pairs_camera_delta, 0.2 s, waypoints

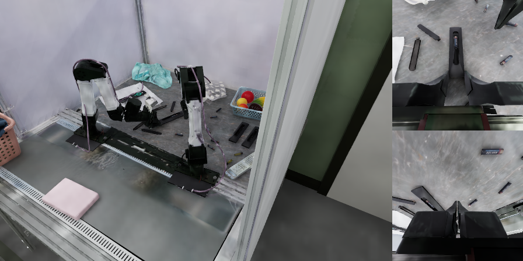R -48 -75 1409, 17 76 63, 27 58 -77, 0. L -212 -50 1452, 77 -5 64, 57 52 -64, 44. Camera 902, 0 -77 -64

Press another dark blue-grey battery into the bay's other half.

R: position x=+34 y=+3 z=-33 rotation rx=+2.6 ry=+10.0 rz=+4.2 grip=+31 | L: grip=-44
